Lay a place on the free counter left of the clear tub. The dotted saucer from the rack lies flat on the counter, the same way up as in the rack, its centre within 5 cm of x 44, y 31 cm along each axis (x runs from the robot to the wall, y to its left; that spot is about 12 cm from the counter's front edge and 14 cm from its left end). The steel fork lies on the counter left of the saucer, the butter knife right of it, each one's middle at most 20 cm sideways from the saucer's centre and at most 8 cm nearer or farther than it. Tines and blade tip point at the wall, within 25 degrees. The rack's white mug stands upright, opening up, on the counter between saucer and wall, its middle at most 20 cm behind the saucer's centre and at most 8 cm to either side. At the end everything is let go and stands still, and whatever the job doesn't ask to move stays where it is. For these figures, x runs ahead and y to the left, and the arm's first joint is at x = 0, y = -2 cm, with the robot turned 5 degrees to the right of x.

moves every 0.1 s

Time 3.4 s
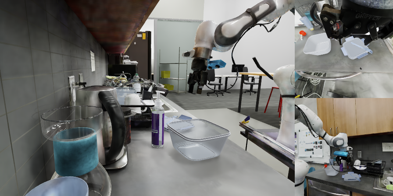C511 R553538455483598486518489402088e674434444

R494502508494505501495
R489503516489510502495
R479506530481517505487
R471507540476521506491
R465509547473523507485
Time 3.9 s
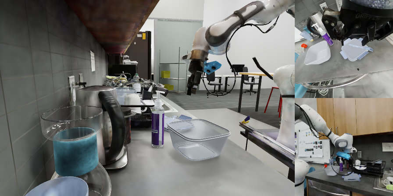C511 R549539462475592469501469405073e669434446

R461510549472524507492
R460511548472524507485
R460510547472524506492
R460510547472524506485
R460510548472524506492
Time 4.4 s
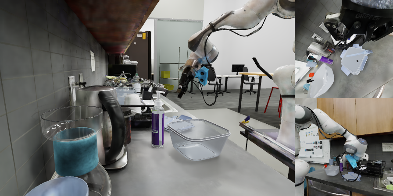C511 R537542479452571449475433430051e650435449

R461510549473523506485
R463511549473522506492
R469510542478518505490
R474509534483514504500
R482505521490508502500
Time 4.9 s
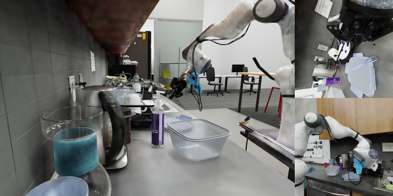C511 R527545494434553446466415459036e631442452

R488501511494504502500
R492497504496501501500
R495495501497501501500
R496494501
R497495501
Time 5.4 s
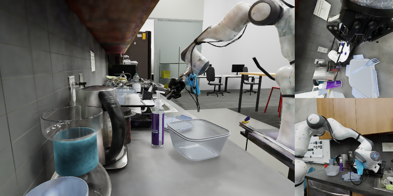C511 R525546496432550446465414463036e627444453

R498496501
R499498501
hold
hold
hold
